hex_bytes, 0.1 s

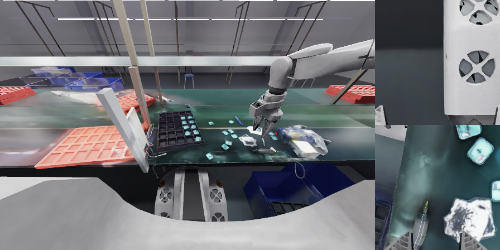R 403 403 436, 15 99 4, -25 0 97, 51. L -263 806 54, 0 93 37, 100 0 -1, 118. Base. Camera 564, 0 63 78, 100 0 0

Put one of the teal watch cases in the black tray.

800800800800800800943800800800800800800035837826800
